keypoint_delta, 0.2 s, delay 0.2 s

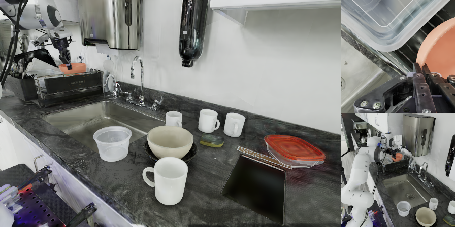R -582 154 1015, 7 96 25, -26 -23 94, 3. Camera 499, 3 37 93, 100 -7 0

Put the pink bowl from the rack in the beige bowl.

R506418480498499498500502489
